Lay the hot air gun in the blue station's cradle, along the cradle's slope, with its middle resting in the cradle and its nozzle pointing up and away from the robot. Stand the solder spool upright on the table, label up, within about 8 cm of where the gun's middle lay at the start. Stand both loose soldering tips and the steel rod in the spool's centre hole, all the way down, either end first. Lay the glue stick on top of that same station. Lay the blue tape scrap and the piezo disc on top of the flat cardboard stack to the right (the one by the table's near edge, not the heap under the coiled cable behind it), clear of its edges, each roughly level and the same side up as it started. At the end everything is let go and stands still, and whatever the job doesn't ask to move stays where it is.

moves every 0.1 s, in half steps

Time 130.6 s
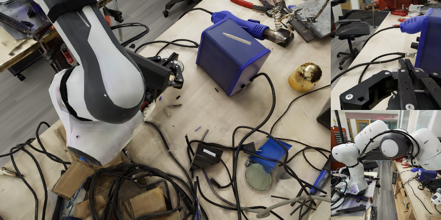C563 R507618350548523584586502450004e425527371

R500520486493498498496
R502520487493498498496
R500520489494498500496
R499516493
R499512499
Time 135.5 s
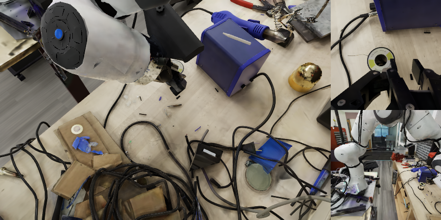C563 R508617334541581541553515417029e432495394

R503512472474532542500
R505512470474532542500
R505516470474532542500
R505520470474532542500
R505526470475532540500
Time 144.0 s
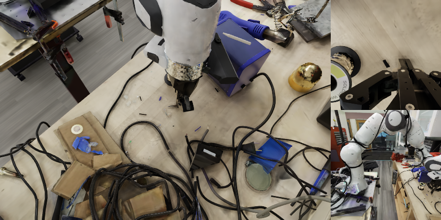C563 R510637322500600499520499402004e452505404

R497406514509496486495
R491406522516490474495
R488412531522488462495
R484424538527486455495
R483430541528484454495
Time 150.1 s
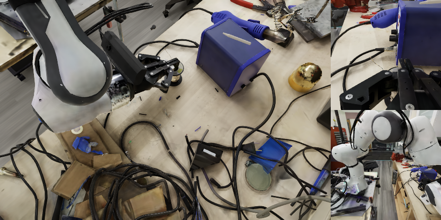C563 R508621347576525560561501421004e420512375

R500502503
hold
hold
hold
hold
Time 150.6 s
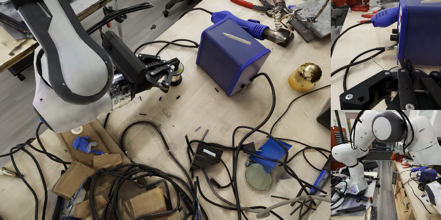C563 R508621347576526560562501421004e420512375

hold
hold
R499500501500500500517
R499498501500500500518
R499498501500500500516
R499498501500500500508
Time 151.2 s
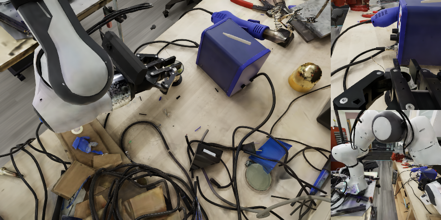C563 R508621347576526560562501421021e420512375

hold
hold
hold
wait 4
R494486497
R489472494
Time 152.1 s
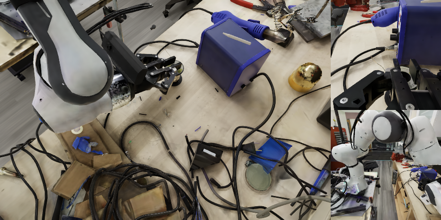C563 R508621347576526560562500421021e420511376

R486464486494500508538
R486458483490500515538
R488464484482500528535
R493474490477500536526
R497482497472502540517
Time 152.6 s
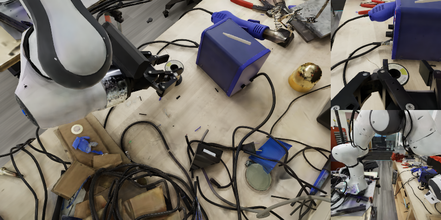C563 R506617342572537558563499422050e420505379

R499488501471502542509
R496492501471502545500
R490494498471502545500
R489494497471504545500
R487496495471504542500
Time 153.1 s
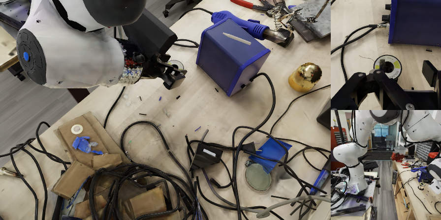C563 R507616339556569546563500423059e426494391

R487496495471504542500
R487498495471504542500
R489498494471504542500
R490498496471504539500
R490498496471504539500
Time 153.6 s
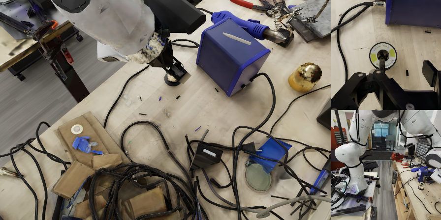C563 R507615336537587531564500423059e431489400

R489500494471504539500
R487502498480506528500
R489502503490506515500
R486504505498504507500
R483506502
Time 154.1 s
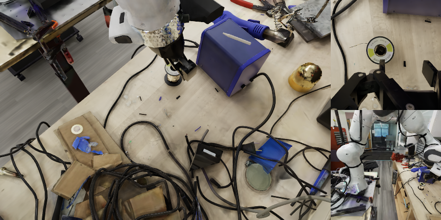C563 R507614335523595519563500422059e434487406

R484506504
R488506508
R491504508
R496502507
R498498504
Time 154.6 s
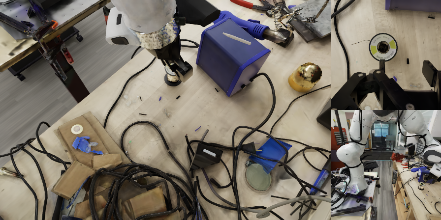C563 R505615335522596519562502422059e434487405

R500496503
R500496503
hold
hold
hold
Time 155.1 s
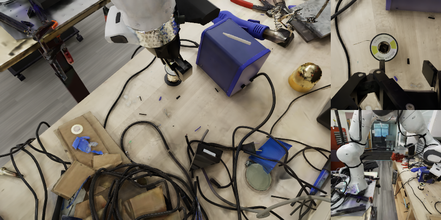C563 R505615335522596519562501422059e433487406

hold
hold
hold
hold
hold
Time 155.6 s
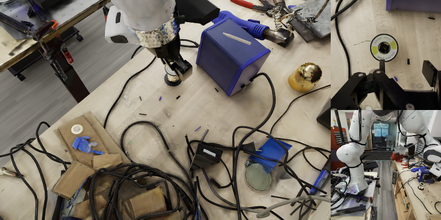C563 R505615336522596519562502422059e433486406

hold
hold
hold
hold
hold
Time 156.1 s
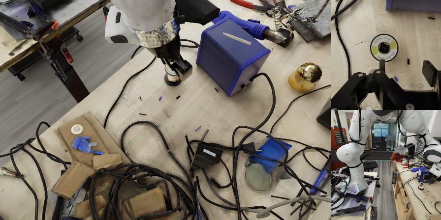C563 R505615336522596519562502422059e433486406

hold
hold
hold
hold
hold
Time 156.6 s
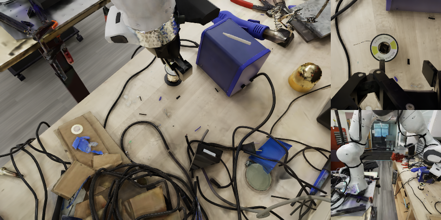C563 R505615336522596519562502422059e433486406

done
